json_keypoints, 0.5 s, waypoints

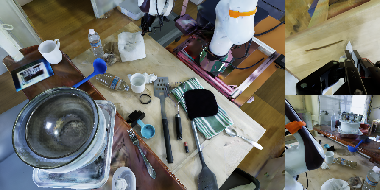R 206 -420 41, 31 -15 -94, 41 91 -1, 10. Camera 784 248 917, -29 -34 -89, -75 66 0
{"arm": {"points": [168.9, -401.2, 153.0, 200.3, -433.2, 40.7, 212.5, -405.9, 40.3]}}

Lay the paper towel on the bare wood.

{"arm": {"points": [171.1, -403.9, 146.0, 192.8, -458.1, 33.8, 224.9, -384.5, 33.1]}}
